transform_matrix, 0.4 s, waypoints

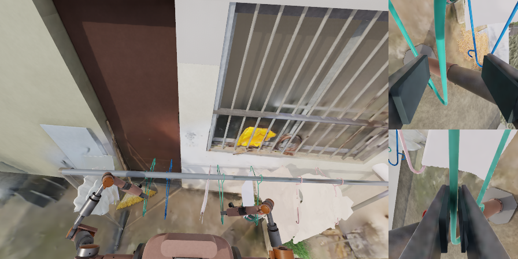R 315 -228 1332, 13 70 -71, 27 -71 -65, 7. L 396 303 1360, -8 -64 -77, -32 -71 63, 46. Camera -49 -1 2470, 71 -2 -71, 1 -100 4
right matrix: 0.954 0.272 0.129 0.315 0.108 -0.710 0.696 -0.228 0.281 -0.650 -0.706 1.332; gripper: 0.007
left matrix: 0.943 -0.323 -0.078 0.396 -0.296 -0.711 -0.638 0.303 0.151 0.625 -0.766 1.360; gripper: 0.046

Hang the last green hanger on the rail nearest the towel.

right matrix: 0.994 0.075 -0.084 0.287 0.112 -0.708 0.697 -0.228 -0.007 -0.702 -0.712 1.415; gripper: 0.000
left matrix: 0.955 -0.239 -0.177 0.369 -0.297 -0.709 -0.640 0.288 0.027 0.663 -0.748 1.420
